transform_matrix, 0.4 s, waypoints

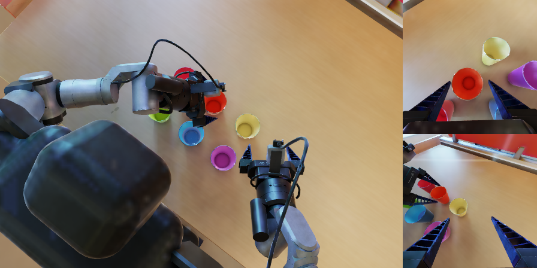R 361 -203 166, 64 46 -61, 59 -81 1, 102. L 387 4 87, 45 -50 -75, -74 -67 0, 96. Camera 143 -139 1253, 12 10 -99, 61 -80 0
right matrix: 0.494 0.588 0.641 0.361 0.364 -0.809 0.461 -0.203 0.790 0.005 -0.614 0.166; gripper: 0.102
left matrix: 0.500 -0.743 0.445 0.387 -0.553 -0.669 -0.496 0.004 0.667 0.002 -0.745 0.087; gripper: 0.096

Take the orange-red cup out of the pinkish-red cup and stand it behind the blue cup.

right matrix: 0.495 0.587 0.641 0.362 0.364 -0.810 0.460 -0.204 0.789 0.006 -0.615 0.165; gripper: 0.103
left matrix: 0.501 -0.742 0.445 0.368 -0.553 -0.670 -0.495 0.027 0.666 0.002 -0.746 0.150; gripper: 0.103
